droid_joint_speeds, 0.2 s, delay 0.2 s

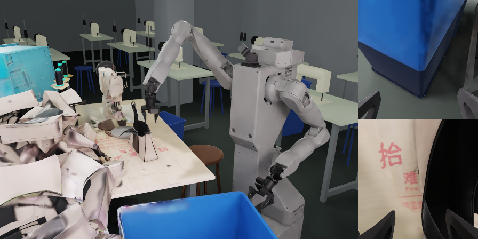R joints 22 -140 5 113 -69 -28 40, 479 -416 182, 2 0 -100, 91 -41 2, 57. L joints -48 5 2 -124 6 19 -1, 310 251 -133, 84 0 -54, 0 -100 0, 89. Torso joints -447. Base. Head -46 48. Camera 1606 1103 879, -63 -70 -34, -75 67 0

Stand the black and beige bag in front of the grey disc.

[0.21, 0.17, -0.19, -0.07, 0.03, -0.08, -0.14, 0.36, 0.00, 0.00, 0.00, 0.00, 0.00, 0.00, 0.00, 0.01, 0.000, 0.000, 0.000, 0.00, 0.00, 0.00]
